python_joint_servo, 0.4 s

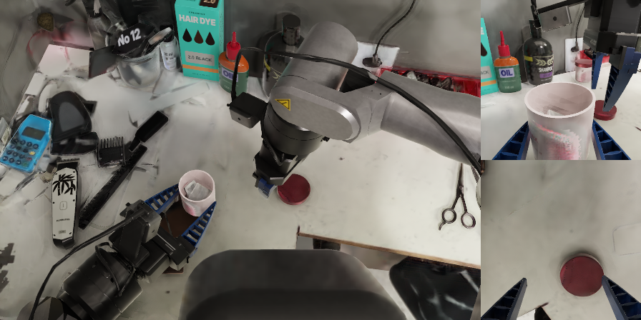R joints -106 -50 84 -86 75 -79 100, 416 -76 59, 3 8 -100, 77 -64 -3, 74. L joints 13 27 -12 -138 -114 -25 -49, 369 60 86, 75 -66 0, -66 -75 0, 53. Camera -1 10 857, 49 -2 -87, -2 -100 1
right.servo_j([-1.856, -0.877, 1.470, -1.505, 1.301, -1.382, 1.753])
right.gripper.move(0.074)
left.servo_j([0.232, 0.477, -0.205, -2.409, -1.992, -0.439, -0.857])
left.gripper.move(0.053)

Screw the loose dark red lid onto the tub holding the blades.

right.servo_j([-1.918, -0.866, 1.588, -1.455, 1.238, -1.364, 1.725])
right.gripper.move(0.078)
left.servo_j([0.193, 0.420, -0.226, -2.385, -2.056, -0.470, -0.882])
left.gripper.move(0.011)
